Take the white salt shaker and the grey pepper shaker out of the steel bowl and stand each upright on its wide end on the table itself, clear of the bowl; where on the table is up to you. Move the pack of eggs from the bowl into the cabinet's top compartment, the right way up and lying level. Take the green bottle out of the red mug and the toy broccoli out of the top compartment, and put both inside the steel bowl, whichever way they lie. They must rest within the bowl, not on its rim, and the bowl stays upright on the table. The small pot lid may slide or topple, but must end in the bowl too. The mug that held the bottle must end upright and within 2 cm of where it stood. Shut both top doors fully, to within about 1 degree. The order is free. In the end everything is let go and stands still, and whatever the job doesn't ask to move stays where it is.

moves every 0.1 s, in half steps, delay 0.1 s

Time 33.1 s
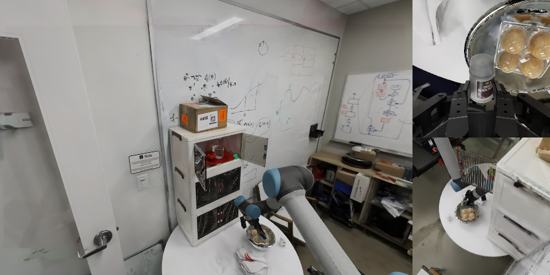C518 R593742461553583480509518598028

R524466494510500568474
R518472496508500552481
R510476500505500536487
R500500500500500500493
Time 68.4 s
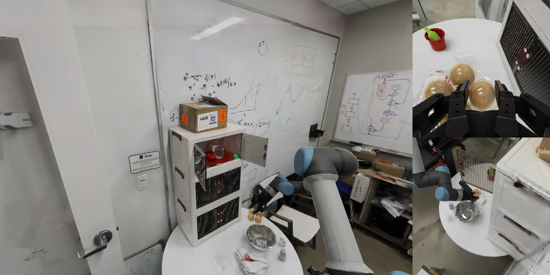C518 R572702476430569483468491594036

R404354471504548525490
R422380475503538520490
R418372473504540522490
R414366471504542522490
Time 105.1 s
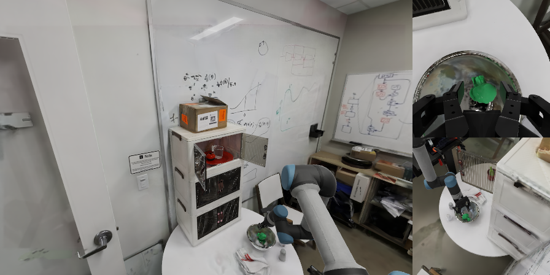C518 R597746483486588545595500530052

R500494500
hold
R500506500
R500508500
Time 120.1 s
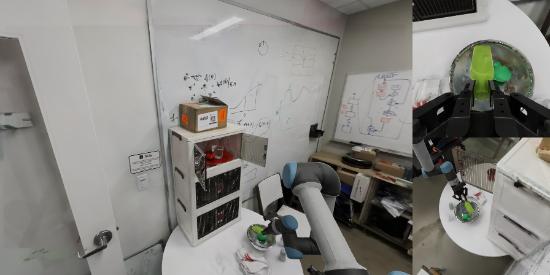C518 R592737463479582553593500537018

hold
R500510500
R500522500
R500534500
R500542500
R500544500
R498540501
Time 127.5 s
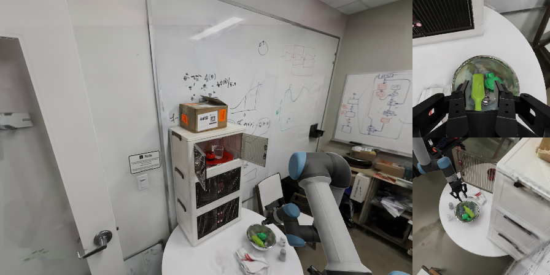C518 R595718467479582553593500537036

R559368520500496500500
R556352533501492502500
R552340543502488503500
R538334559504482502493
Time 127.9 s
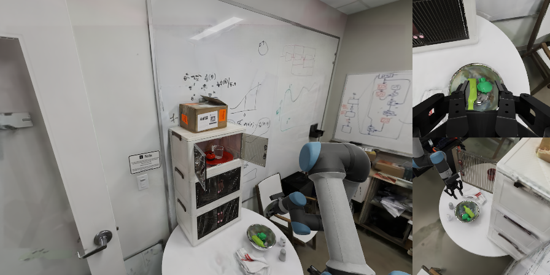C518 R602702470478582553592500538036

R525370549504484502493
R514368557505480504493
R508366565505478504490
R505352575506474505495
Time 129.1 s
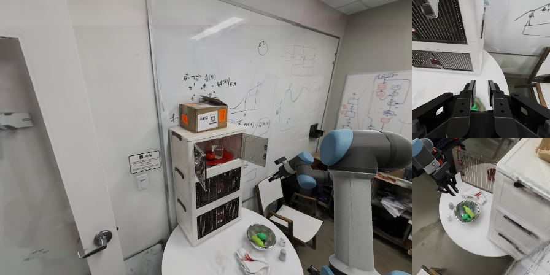C518 R606652494459577549578502563018

R501364570506476505493
R500352578506474505495
R501340586506472505493
R500374566505478504493
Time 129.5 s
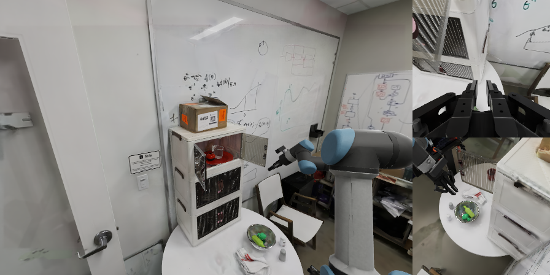C518 R606636503453575546571501570013

R500372568505476504495
R501370570505476504493
R500360578505474506495
R489348577505472506493
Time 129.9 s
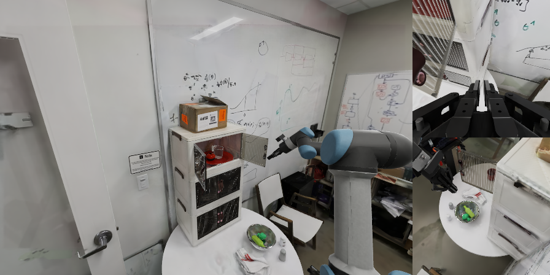C518 R606620511447573543564501577007

R478340573505474506493
R446348545504478505495
R415358518502484503500
R387370492501490502500
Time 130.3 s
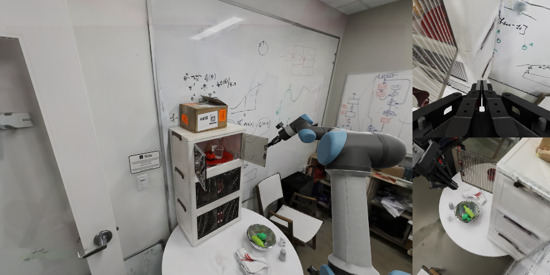C518 R604601520441571539555500583001

R368380474
R394412474
R423438479
R453462486
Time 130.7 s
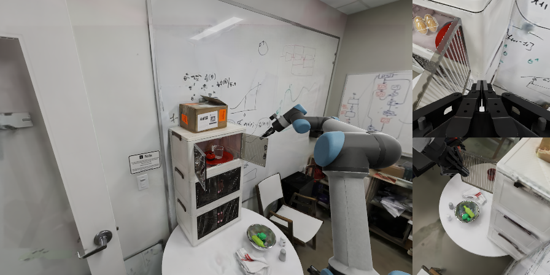C518 R590587518440571537552500585001

R475480491
R489490496
hold
R506502501
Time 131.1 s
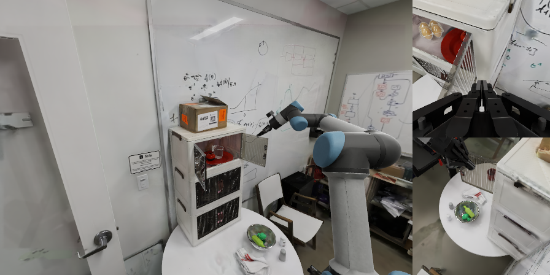C518 R585583517440571537552500585001

R508504501
R508506501
R507506502
R507506502
R504504502
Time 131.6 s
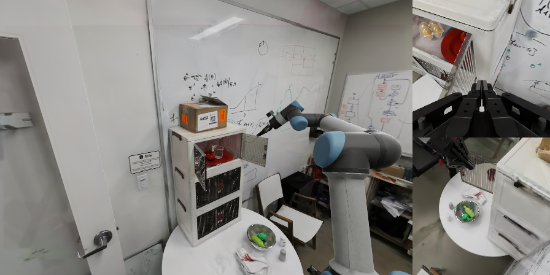C518 R586583517440571537552500585001

R503504500
hold
hold
hold
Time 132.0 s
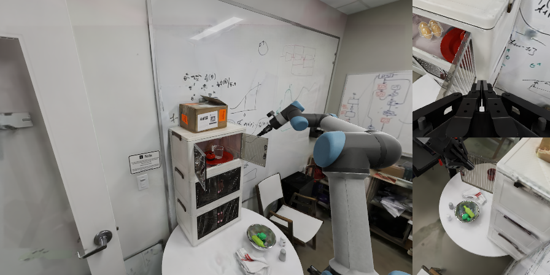C518 R586583517440571537552500585001

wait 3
R491500492
R484500482500502500499
R478500472
R473498465
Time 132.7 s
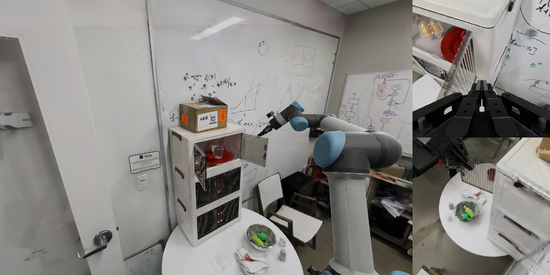C518 R586584516440571537552500585001

R469496461500504500499
R475496468
R475496468500506500499
R474496467500506500499
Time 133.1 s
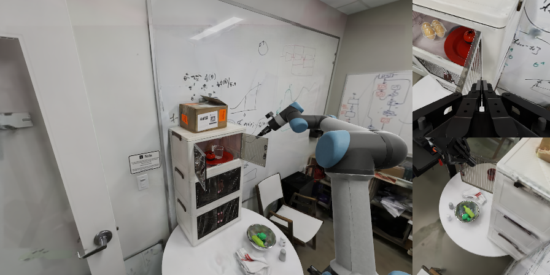C518 R583584512440571538554501584001

R472496464502508499499
R470496462502508499499
R474496467502508499499
R471494467500508500499
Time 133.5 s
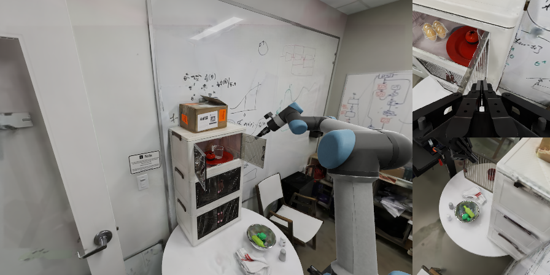C518 R580584508441571539556500583001

R470494468500508500499
R464494467500508500499
R461496467500508500499
R465496471500508500499
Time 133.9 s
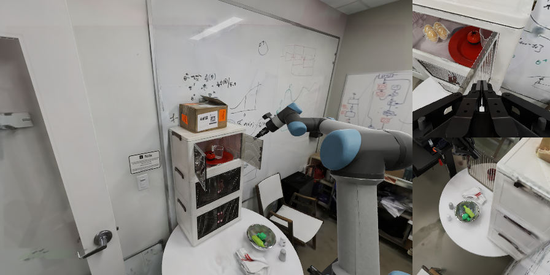C518 R576584505443571541559500581001

R465496474500508500499
R463496475502508499499
R459496476502508499499
R456496476502510499499
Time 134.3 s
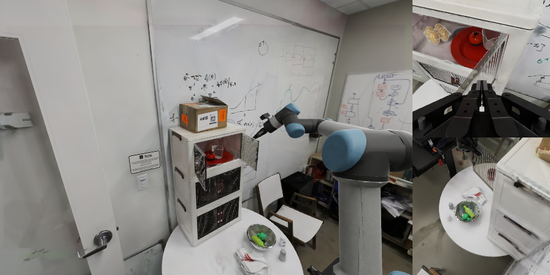C518 R572584502444571543562501579001

R460496478500508500499
R458496482500508500499
R456496483500508500499
R453496486500508500499
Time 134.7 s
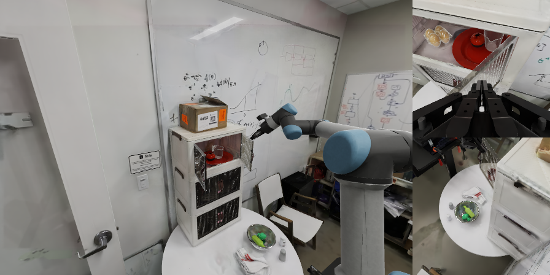C518 R567584499446571545564500576001

R452496487500510500499
R456494489500508500499
R455494492500508500499
R454494493502508499499
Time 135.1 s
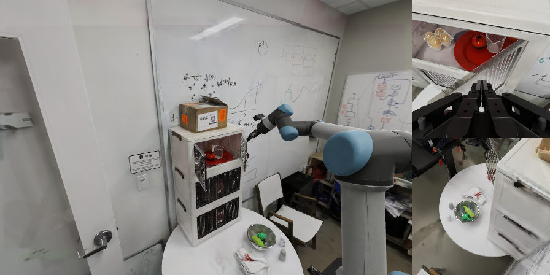C518 R562584498448571547567501574001

R454496496502508499499
R450498498502508499499
R453498498500508500499
R452500504500508500499
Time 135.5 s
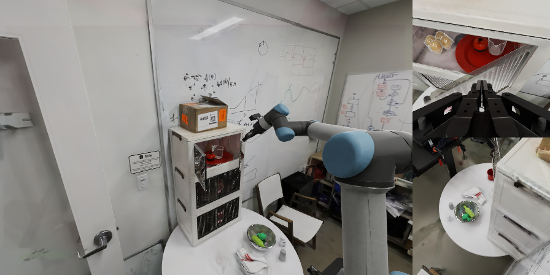C518 R557584497449571549570500572001

R452498507500508500499
R451498512501508502499
R451498512501508502499
R453498514500508500499
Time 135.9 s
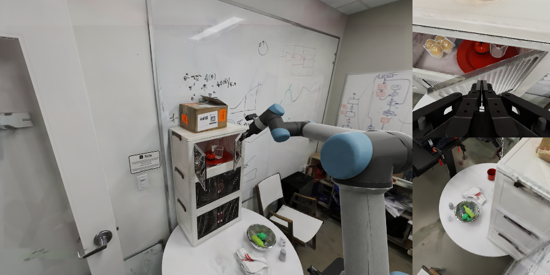C518 R551584498451571551572500569001

R463500511500506500499
R464500513500506500499
R468500515500506500499
R469498516500506500499
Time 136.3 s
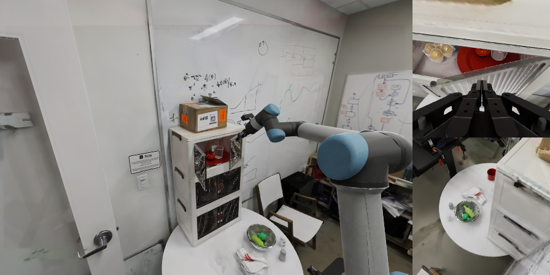C518 R547584499452571552574500567001

R469498516500506500499
R471498518
R472498517500506500499
R474500515
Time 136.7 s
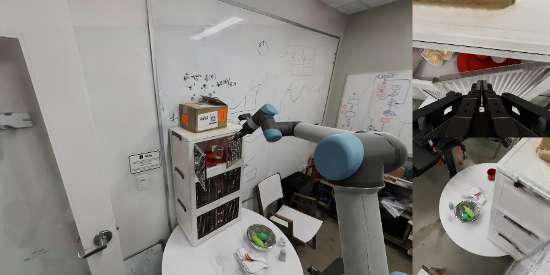C518 R543584501454571553576500565001

R477500513
R479500512
R482500509
R483498508502504499499
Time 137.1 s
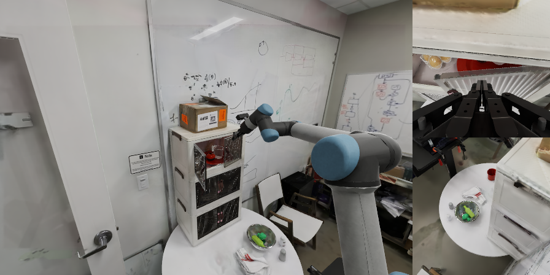C518 R541584502455571554577501564001

R483498508
R485498507
R485500507500504500499
R488500507
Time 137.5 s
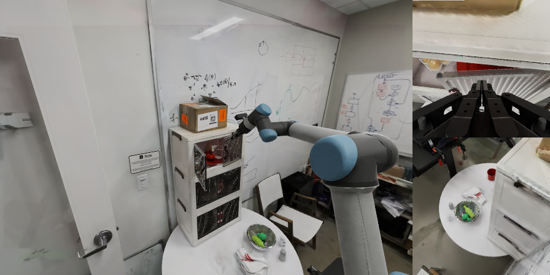C518 R539584503456571555578500563001

R488500507500504500499
R489500506
R491500505
R491498505
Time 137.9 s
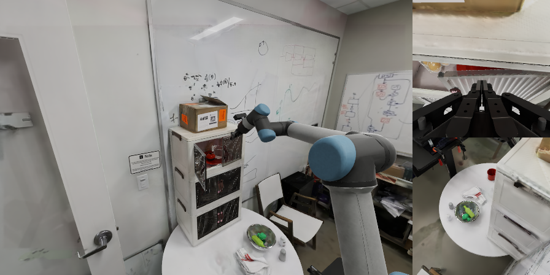C518 R538584503456571555578500562001

R492498506
R491498507
R491500507
R493500508
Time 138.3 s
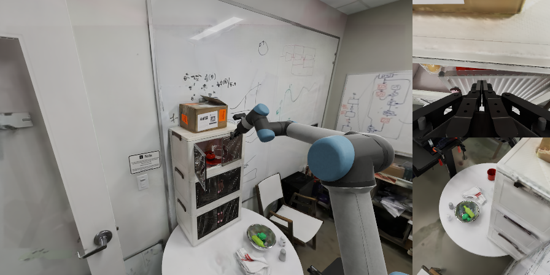C518 R537584504457571556579500562001

R494500505
R495500506
R495500506
R495500506
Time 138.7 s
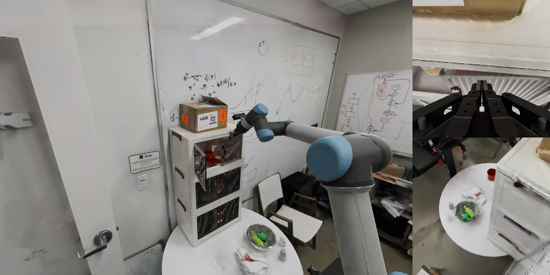C518 R537583505457571556579500562001

R496500505
R497500502
hold
hold
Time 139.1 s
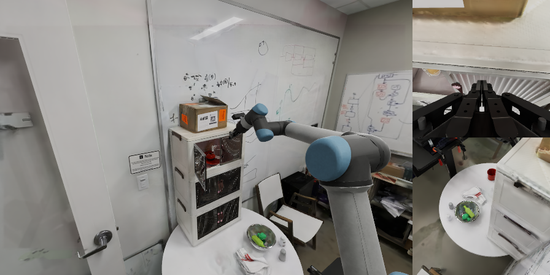C518 R536583505457571556579500562001

hold
R493472472
R488442446
R483412420
R480390399
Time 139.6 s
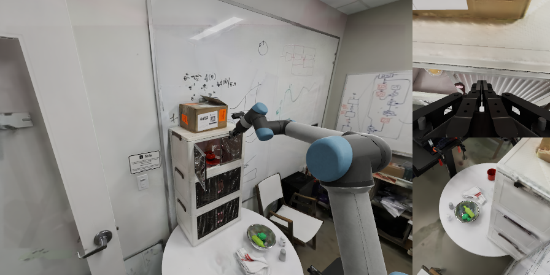C518 R535581503457571555579500562001

R485410415
R490434439
R496460462
R498478478
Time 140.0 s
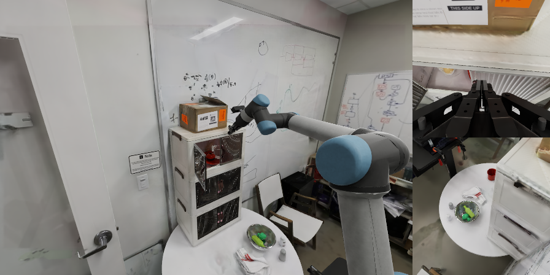C518 R533571494457571555579500562001

R500488487
R501492492
R502494493
R502498496
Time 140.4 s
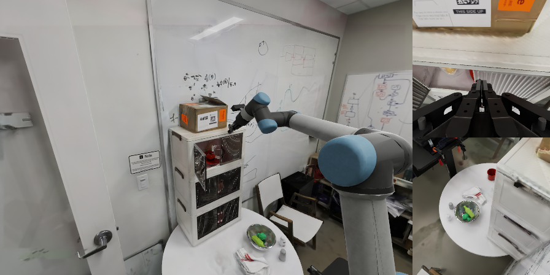C518 R533569492457571555579500562001

hold
hold
hold
hold
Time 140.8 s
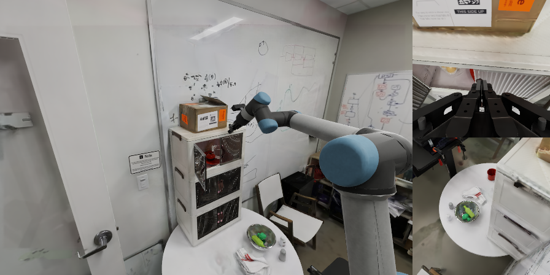C518 R533568491457571555579500562001

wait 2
R492502499500504500499
R469508489496508498499
R434514470492518499499
R397522449488528497499
R360526424486538495499
R332526398487546493499
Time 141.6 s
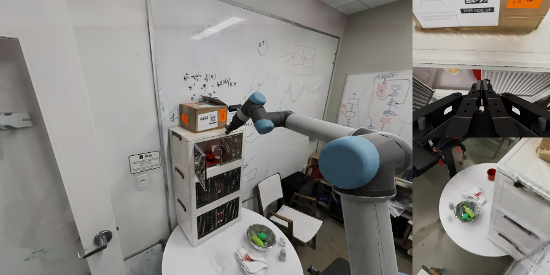C518 R527570488461573556583501556001

R312520373492552493499
R304512353498554494499
R308504338503556498499
R320494334510552500499
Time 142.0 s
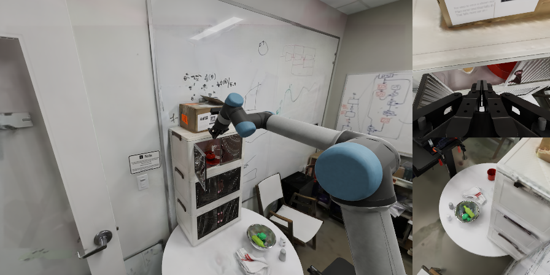C518 R506572474475576560592501538001

R341488338514546502499
R368484357515538503499
R403486388512528503499
R437490425508518501499
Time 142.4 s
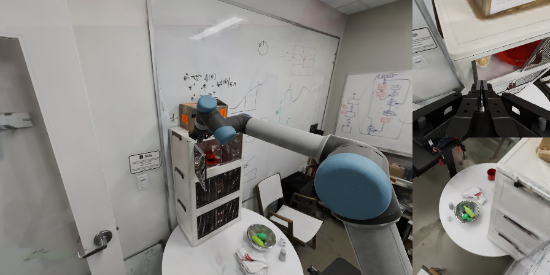C518 R486571455487573567598500519001

R463496455506510501499
R480500478503506500499
R490502490
R492504496
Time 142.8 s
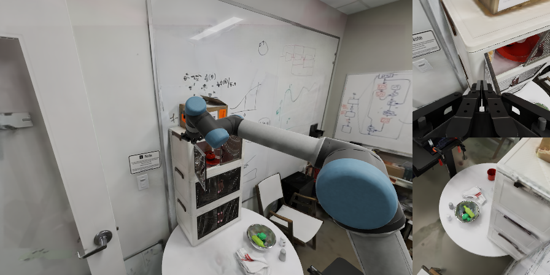C518 R481569448491571570599500513001

R494504499
R496504501
hold
hold
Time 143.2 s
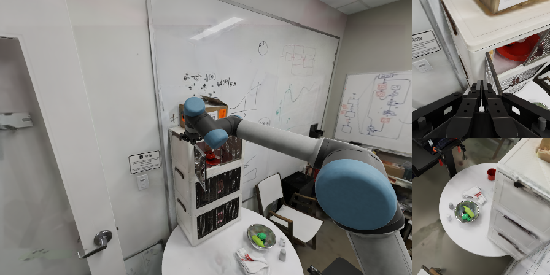C518 R480570448491571570599500513001

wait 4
R502510499
R500522500
R500534500
R500542500
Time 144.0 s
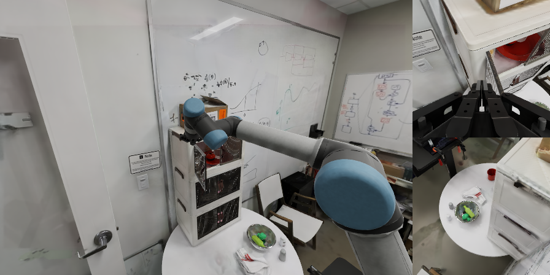C518 R479571448491571570599500513001

R500546500
R501534502
R506534501
R510534503
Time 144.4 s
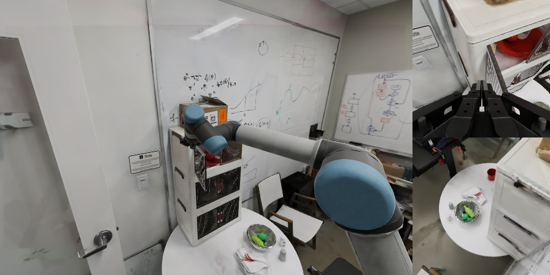C518 R479576448491571570599500513001

R512538503
R515538503
R526528505
R535518506500498500499
